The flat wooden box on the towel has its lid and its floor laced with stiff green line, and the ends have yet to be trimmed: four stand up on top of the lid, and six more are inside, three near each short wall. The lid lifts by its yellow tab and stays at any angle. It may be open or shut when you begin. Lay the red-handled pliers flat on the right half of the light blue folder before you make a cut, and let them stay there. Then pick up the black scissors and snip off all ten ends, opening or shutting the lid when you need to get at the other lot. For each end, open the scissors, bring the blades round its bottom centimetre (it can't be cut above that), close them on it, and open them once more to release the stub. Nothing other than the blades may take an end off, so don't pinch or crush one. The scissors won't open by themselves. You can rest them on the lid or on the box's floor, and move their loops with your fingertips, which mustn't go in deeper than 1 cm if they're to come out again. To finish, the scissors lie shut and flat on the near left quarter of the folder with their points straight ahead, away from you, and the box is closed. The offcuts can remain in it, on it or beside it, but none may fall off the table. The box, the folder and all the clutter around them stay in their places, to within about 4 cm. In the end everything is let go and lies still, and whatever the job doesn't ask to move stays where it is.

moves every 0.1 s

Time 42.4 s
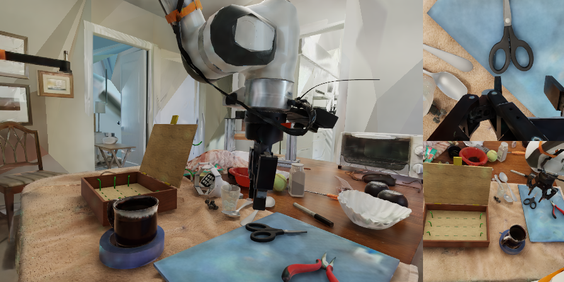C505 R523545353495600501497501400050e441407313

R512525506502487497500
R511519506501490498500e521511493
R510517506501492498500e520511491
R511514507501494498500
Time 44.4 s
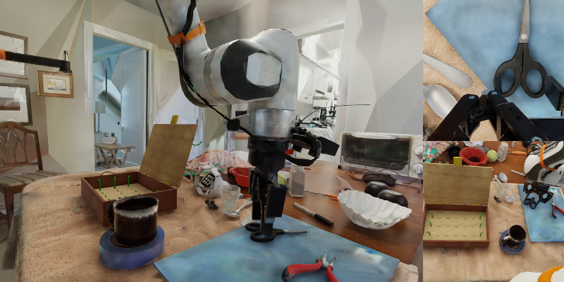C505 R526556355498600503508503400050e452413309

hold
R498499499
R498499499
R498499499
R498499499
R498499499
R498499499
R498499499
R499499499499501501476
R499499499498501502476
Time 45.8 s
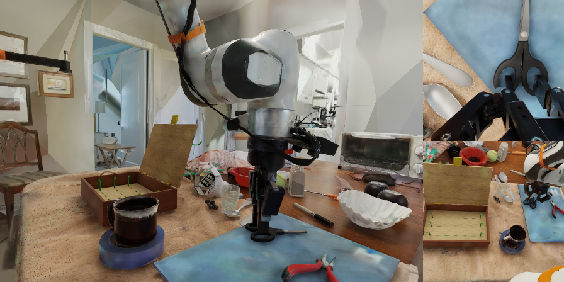C505 R526556355497600502507502400027e452413309

R501501500e504502495
R501502499e505503493
R501505499
R501508500
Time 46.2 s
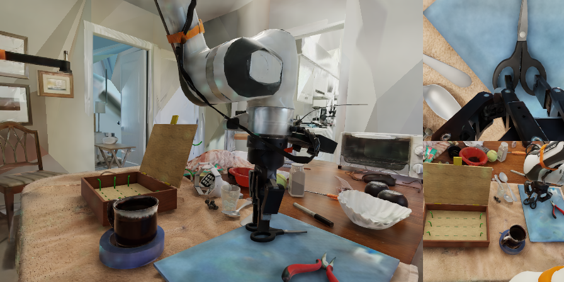C505 R526555355498600500507500400027e452413309

R500510501
R500511502
R501509503
R502508504e510507490
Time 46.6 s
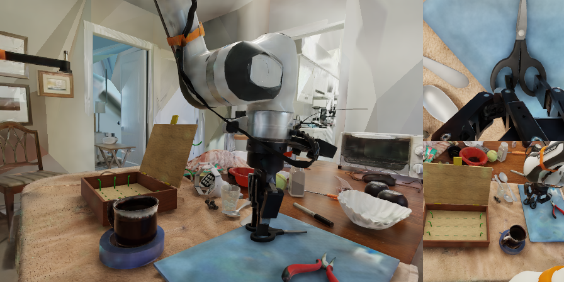C505 R525557354497600499507499400027e453414308

R503506504e509506490
R503505503
R502505503
R502505503
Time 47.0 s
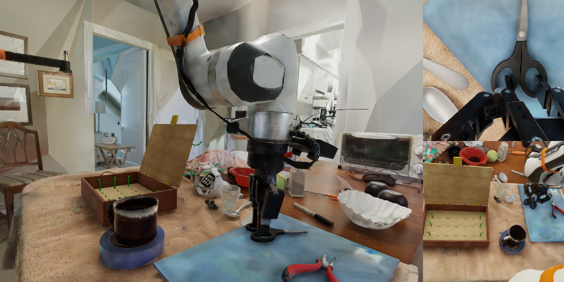C505 R526557354497600499507500400027e454415307

R501505503
R501504503
R501503502
R501501502
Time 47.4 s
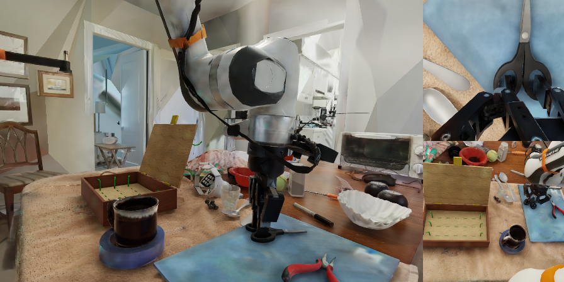C505 R526559355496600500507501400027e455415306

R501499501
hold
hold
hold
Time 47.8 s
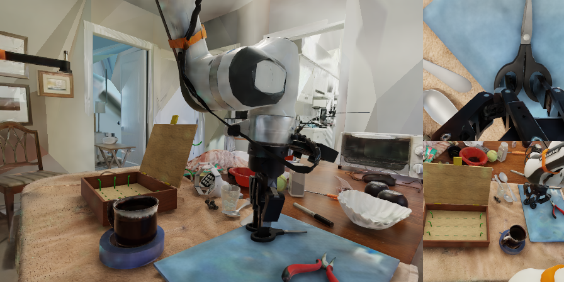C505 R526559355497600501507501400027e455416306

hold
hold
R499499499500500500487
R499499499500500500487
R499499499500500500490
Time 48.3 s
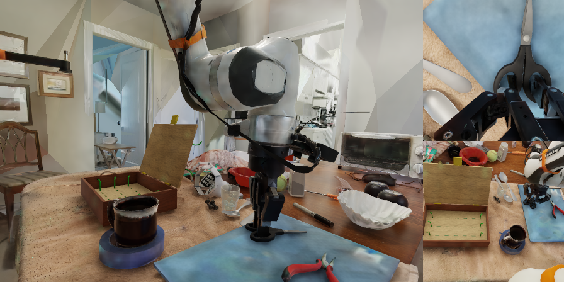C505 R526559355497600501507501400020e455416306

R499499499500500500493
R499499499500500500495
R499499499500500500495
R499499499500500500495
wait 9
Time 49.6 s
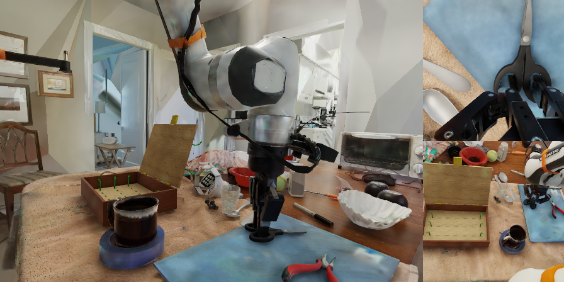C505 R526559355497600501507501400020e455415306

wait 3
R501487501
R501475500
R501464500
R499457499
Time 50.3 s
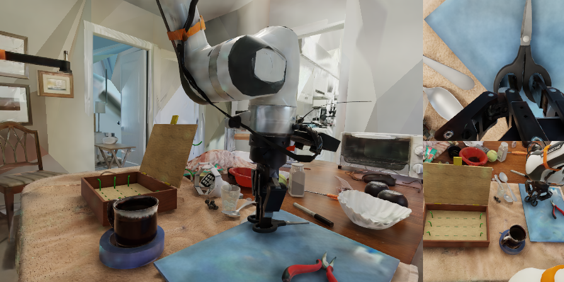C505 R527554355499600502506502400020e453414306

R496466498499519502490
R495479497498539503490
R494491498498555503490
R494499499497563504490
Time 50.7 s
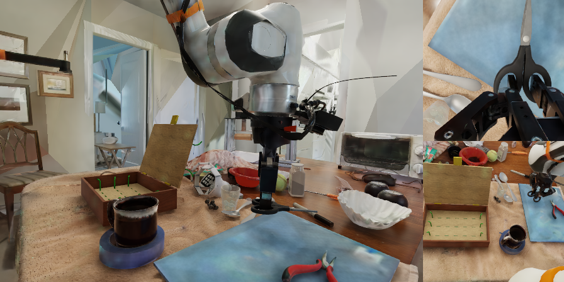C505 R528546355499600502470501405020e447409306

R495502500498567504490
R496501501498569503490
R494489502498558502490
R493477504498546502490
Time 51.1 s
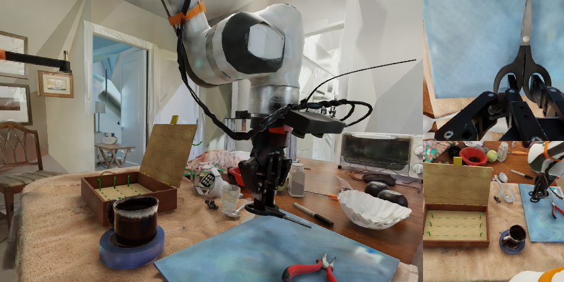C505 R527546355498600502419499441020e446409308

R490468506498537501490
R487463506498532501490
R484464506498530501490
R481467507498530502490
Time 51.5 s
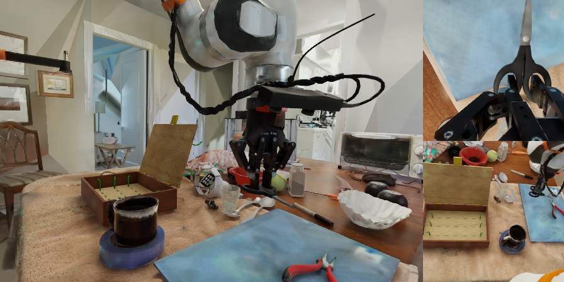C505 R525536357499600502404500470020e439405308

R479471507498530502490
R477474508498530502490
R475478510499530502490
R474481511499529502490
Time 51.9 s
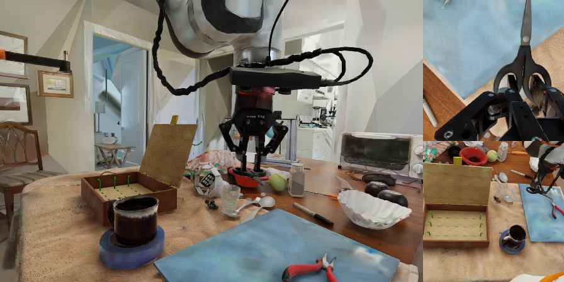C505 R520529359499600501400499500020e432402309

R472484512499529502490
R471486513499529502490
R468488514499530502490
R466490516499530502490
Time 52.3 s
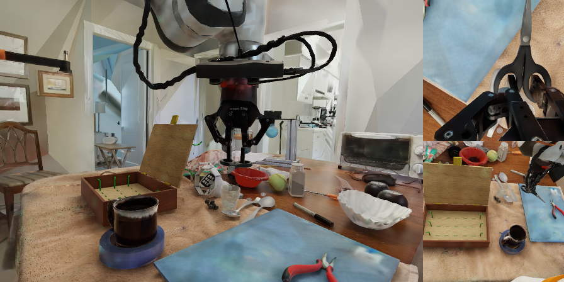C505 R513526363500600501404499528019e426400309

R464493517499529502490
R463495518499529502490
R463496519499529501490
R464496519499529501490
